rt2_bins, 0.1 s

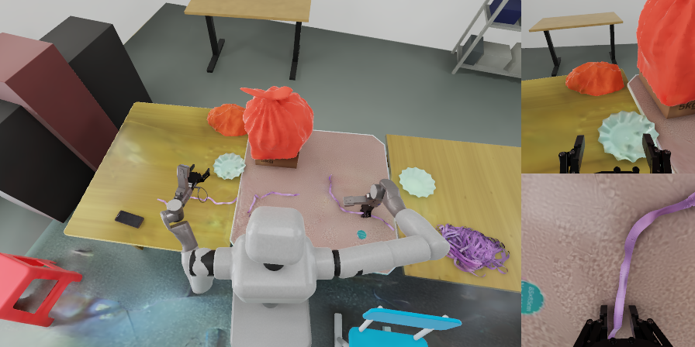R 341 -483 12, 0 2 -100, 100 -4 0, 25. L 471 338 255, 93 -26 -25, -28 -96 -4, 70. Camera -189 19 1307, 51 3 -86, 1 -100 -2

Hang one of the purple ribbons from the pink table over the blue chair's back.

0 128 128 128 128 128 128 216 128 128 128 128 128 128 0
